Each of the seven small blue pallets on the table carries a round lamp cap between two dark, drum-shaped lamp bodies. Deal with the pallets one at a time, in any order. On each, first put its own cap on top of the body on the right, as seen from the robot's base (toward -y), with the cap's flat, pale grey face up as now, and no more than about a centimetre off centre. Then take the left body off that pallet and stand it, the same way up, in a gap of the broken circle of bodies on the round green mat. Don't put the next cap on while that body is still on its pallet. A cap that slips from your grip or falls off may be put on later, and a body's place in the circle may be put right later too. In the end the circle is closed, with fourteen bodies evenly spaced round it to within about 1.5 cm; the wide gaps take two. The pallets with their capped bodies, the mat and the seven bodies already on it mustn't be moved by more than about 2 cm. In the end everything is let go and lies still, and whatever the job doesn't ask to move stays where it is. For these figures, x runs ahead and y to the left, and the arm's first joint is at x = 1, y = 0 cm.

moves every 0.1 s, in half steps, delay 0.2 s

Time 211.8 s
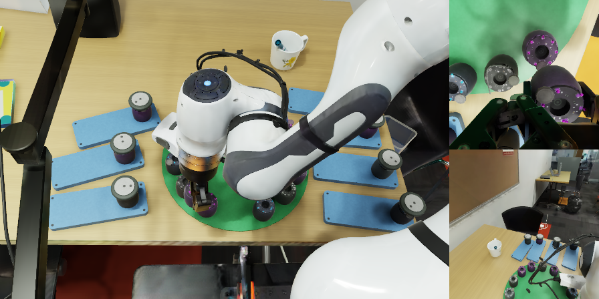C557 R505697343497600498522498402053e582548321

R587506494504496505490
R583514495506496506490
R561534494504496507490
R540548495504496507490
R515540495503498508490
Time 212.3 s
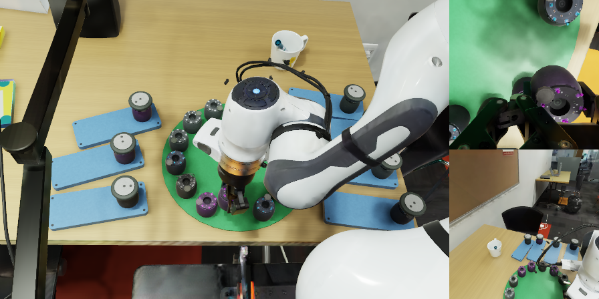C557 R523701343498600498522498402053e590548317

R492546501503498508490
R480546504503500509490
R477546508505500509490
R479544505504500507490
R479538505504500507490
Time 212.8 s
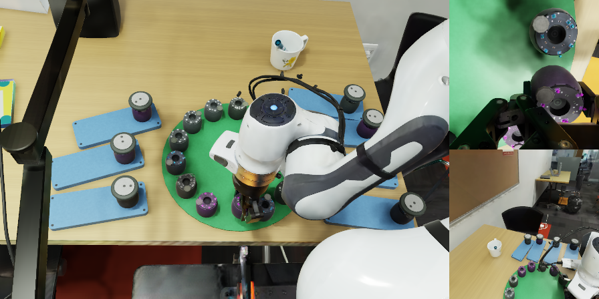C557 R528708342498600498523498403053e593553317

R479532505502502506490
R480528504504502505490
R482526504504502505490
R484526503504500505490
R484524501
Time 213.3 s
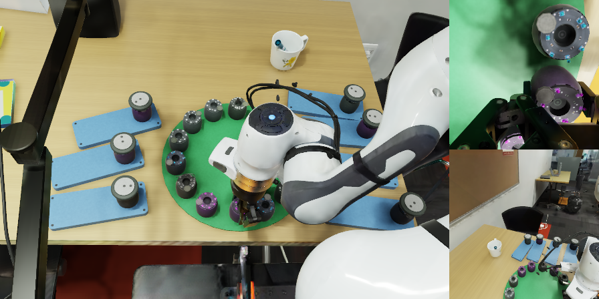C557 R527714342497600498523499403053e594559320

R484518501
R484512501
R484508503
R484506503
R486504503
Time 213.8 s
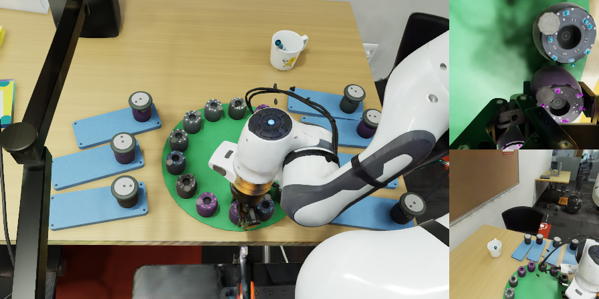C557 R527716342497600498524499403053e594561321

R488502502
R494500500
hold
hold
hold
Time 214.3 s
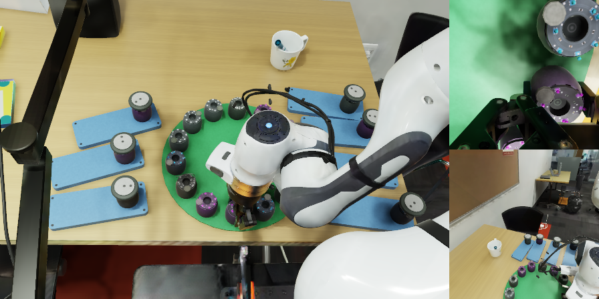C557 R525717342495600499524501403053e593562321

hold
hold
R500500500500500500529
R500500500500500500529
R500500500500500500529
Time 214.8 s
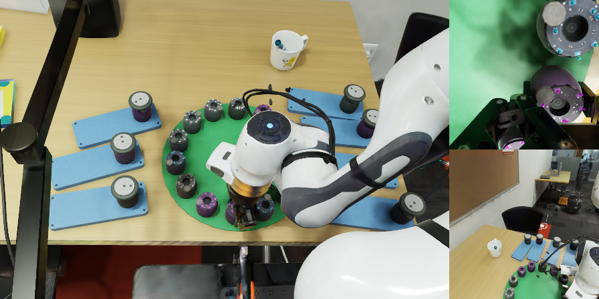C557 R525717342495600499523501403053e593562321

R500500500500500500522
R502478499500500500514
R502458499500500500506
R504432505
R507408508
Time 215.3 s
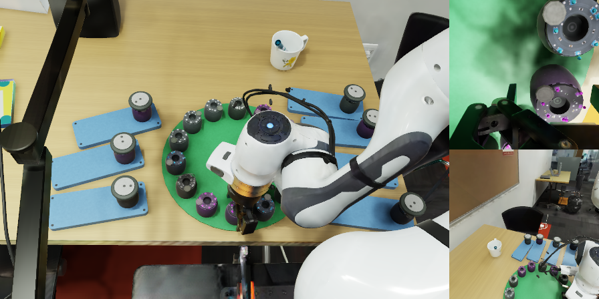C557 R525716343494600500523501403082e593560321

R512394517
R516392522
R517398532498496494500
R518406536498496494500
R517402551498496494500
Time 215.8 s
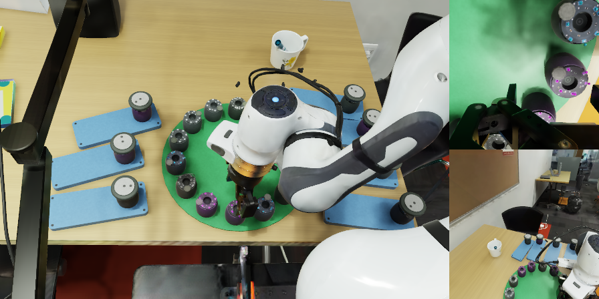C557 R524702349493600500521502402082e592550316

R519398561496496495500
R521402550496496493500
R522408535496496493500
R521438512496494493500
R519464494496494493500
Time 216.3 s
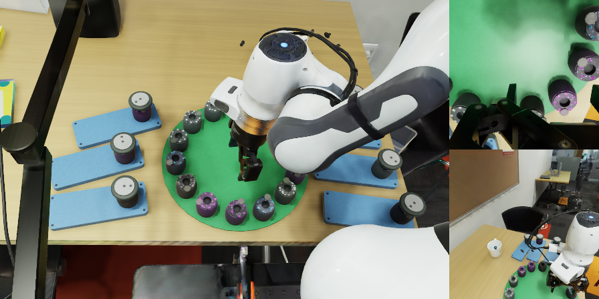C557 R524685363492600502521503402082e591540310

R518484479493496492500
R516494473494496494500
R515494476494496494500
R514494478494496494500
R513492483494498494500
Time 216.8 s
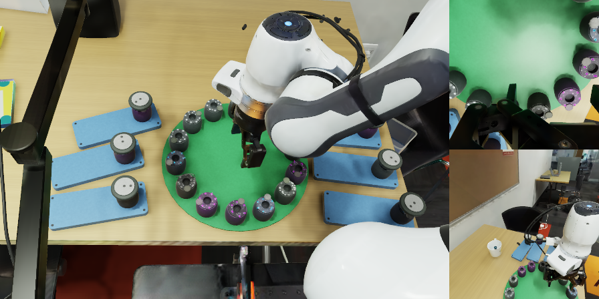C557 R525682364492600502522503402082e591536307

R509492490
R507494496
hold
hold
hold
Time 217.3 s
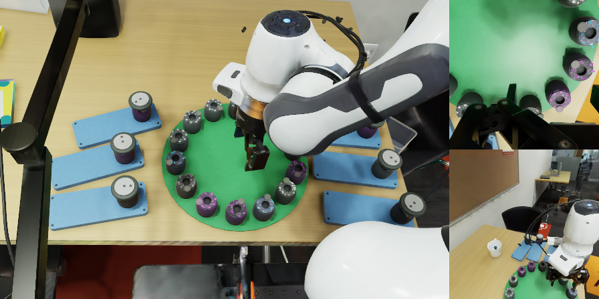C557 R527680362495600499523500403082e591535306

hold
R497502503
R496502501
R497502503
R497502503
R497502503
R497502503
R497502503
R497502503
R497502503
R497502503
R497502503
R497502503
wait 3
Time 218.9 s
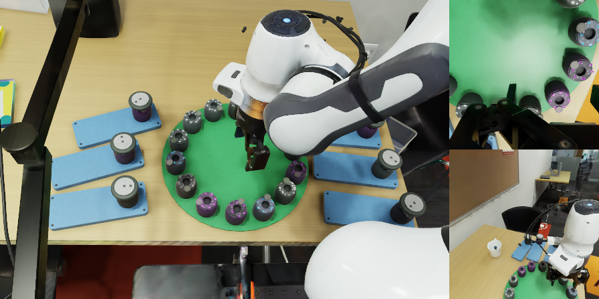C557 R526680362495600499523500403082e590535306

hold
hold
hold
hold
hold
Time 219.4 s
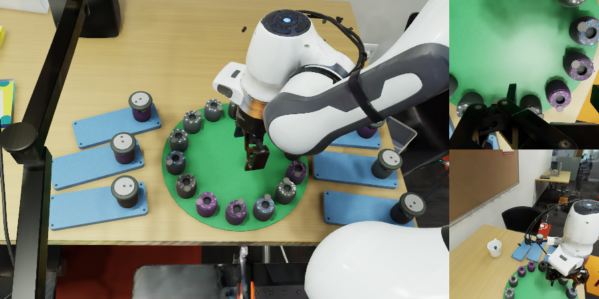C557 R526681362495600499523500403082e591535306

done
